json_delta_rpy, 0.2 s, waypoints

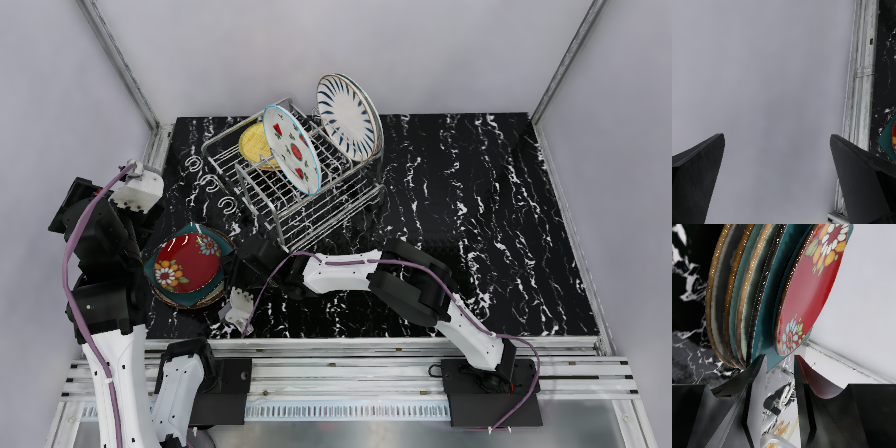R 239 275 80, 14 83 -54, 2 54 84, 19. L 210 429 361, 84 47 -26, 14 -66 -74, 86. Camera -169 11 963, 50 1 -86, 0 -100 -1

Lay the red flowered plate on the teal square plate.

{"right": {"position": {"x": -2.7, "y": -4.8, "z": 45.3}, "rotation": {"roll": 1.3, "pitch": -0.2, "yaw": 0.3}, "grip": 0.23}, "left": {"position": {"x": -0.1, "y": 0.1, "z": -0.3}, "rotation": {"roll": 0.0, "pitch": 0.0, "yaw": 0.1}}}
